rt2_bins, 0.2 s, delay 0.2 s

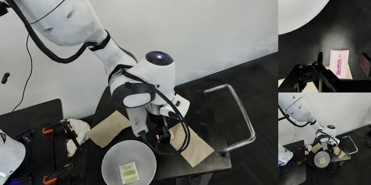R 539 -120 25, 0 0 -100, 11 99 0, 67. Camera 361 -481 632, 22 69 -69, 93 -37 -7

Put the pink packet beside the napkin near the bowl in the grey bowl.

0 128 128 128 128 128 128 64
